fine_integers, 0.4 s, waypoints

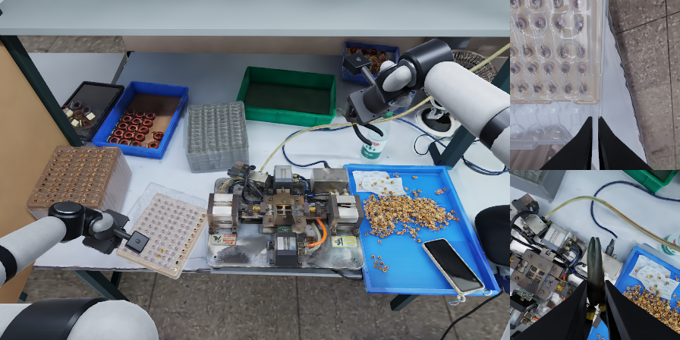R 584 -190 370, 44 25 -86, 49 -87 0, 15. L 392 408 78, 4 9 -100, -94 34 -1, 5. Camera 19 29 877, 62 1 -78, 1 -100 0
58378,-19025,36987,-28137,-7363,-7564,1505,39199,40822,7828,-17618,25047,750,455

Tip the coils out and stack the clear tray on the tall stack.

58381,-19024,36989,-28141,-7364,-7562,0,39125,40902,8055,-17725,25031,728,0
